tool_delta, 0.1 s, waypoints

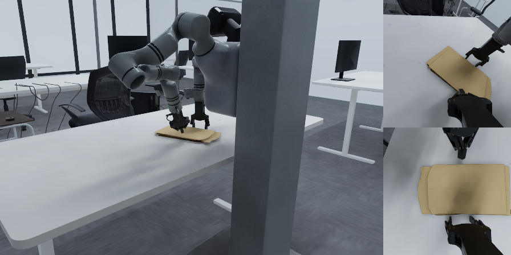R 43 430 1437, 2 100 -1, -89 2 45, 63. L -42 396 1269, 17 85 49, 95 -27 14, 0. Camera 445, 0 29 96, 100 0 0

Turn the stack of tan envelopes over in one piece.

R499500500500500500501 L501499507495511522500
